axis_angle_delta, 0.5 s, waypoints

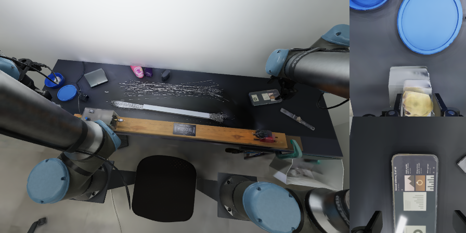R 479 -481 65, 0 0 -100, -97 -26 0, 87. L 295 582 69, -14 0 -99, 0 -100 0, 40. Camera 49 -38 671, 38 3 -93, 10 -99 1

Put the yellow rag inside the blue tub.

right position: 0.0 0.0 0.0; rotation: -0.36 0.59 0.72 0.1; gripper: 8.8
left position: 0.0 0.1 1.7; rotation: 0.99 0.13 -0.06 0.4; gripper: 1.8
